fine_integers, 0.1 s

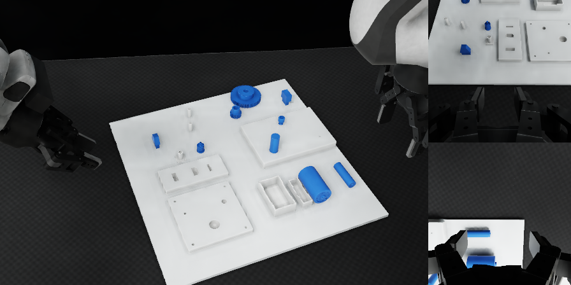R 425 -319 145, 1 0 -100, -96 -30 -1, 68. L 444 168 108, 20 -61 -76, -95 -31 1, 34. Camera -119 -2 700, 70 -4 -72, -5 -100 0
42514,-31865,14541,-25250,18619,-53,6844,44371,16760,10848,21251,-15343,7718,3412

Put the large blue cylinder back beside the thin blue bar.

41645,-32519,15583,-25445,18442,-81,6830,44374,16760,10842,21236,-15357,7717,3423
